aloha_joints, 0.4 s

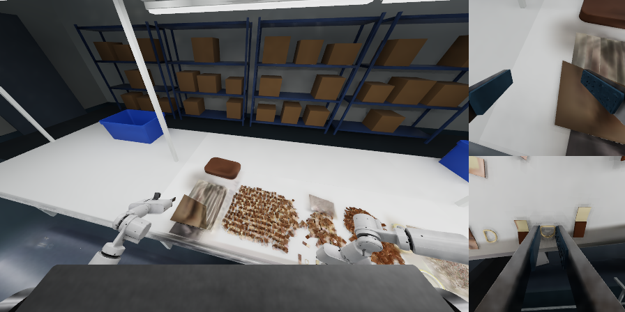R joints -43 35 -6 -104 51 59 82, 213 -446 17, 0 0 -100, -34 -94 0, 20. L joints -82 -87 110 -115 17 63 -21, 509 416 129, 73 2 -69, 0 -100 -3, 94. Torso joints 297. Base. Camera 59 1 830, 78 0 -63, 0 -100 0
[-1.431, -1.518, 1.913, -2.001, 0.301, 1.092, -0.370, 1.00, -0.751, 0.618, -0.109, -1.818, 0.889, 1.024, 1.433, 0.21, 0.297, 0.000, 0.000, 0.000]

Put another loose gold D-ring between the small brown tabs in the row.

[-1.431, -1.518, 1.913, -2.001, 0.301, 1.092, -0.370, 1.00, -0.751, 0.618, -0.109, -1.818, 0.889, 1.024, 1.433, 0.35, 0.297, 0.000, 0.000, 0.000]
